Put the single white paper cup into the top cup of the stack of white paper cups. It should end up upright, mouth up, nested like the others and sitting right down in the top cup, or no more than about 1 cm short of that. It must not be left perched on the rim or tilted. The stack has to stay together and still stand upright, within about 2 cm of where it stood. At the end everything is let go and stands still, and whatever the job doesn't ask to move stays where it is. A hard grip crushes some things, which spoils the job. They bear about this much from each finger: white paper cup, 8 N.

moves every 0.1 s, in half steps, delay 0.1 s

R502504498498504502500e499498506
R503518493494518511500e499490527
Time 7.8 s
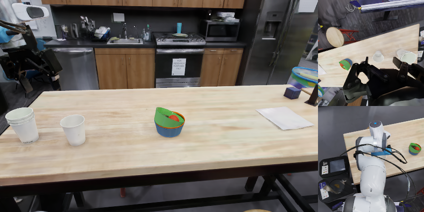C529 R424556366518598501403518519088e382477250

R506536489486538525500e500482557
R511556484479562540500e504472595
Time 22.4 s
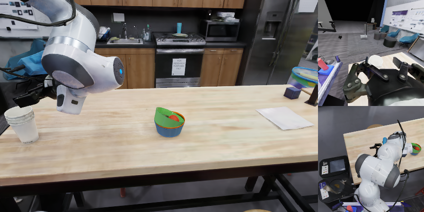C529 R397565383409532525525496597088e397473292

hold
hold
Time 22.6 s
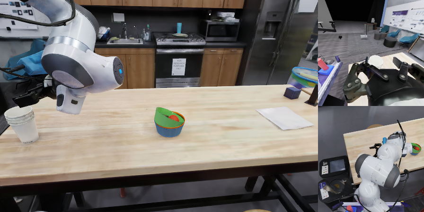C529 R397565383409532525524496597088e397473292

R500504500
hold
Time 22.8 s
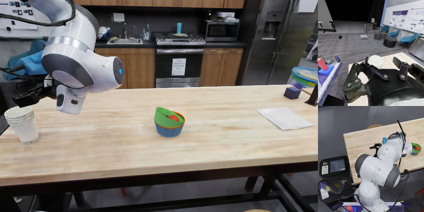C529 R397565383409532525524496597088e397473292

hold
hold
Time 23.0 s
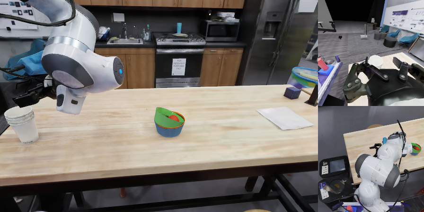C529 R397565383409532525524496597088e397473292

hold
hold
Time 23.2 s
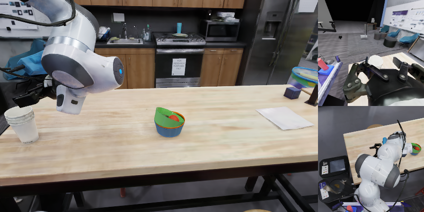C529 R397565383409532525525496597088e397473292

hold
hold
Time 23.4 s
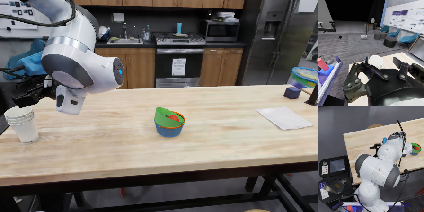C529 R397565383408532525525496597088e397473292

hold
hold
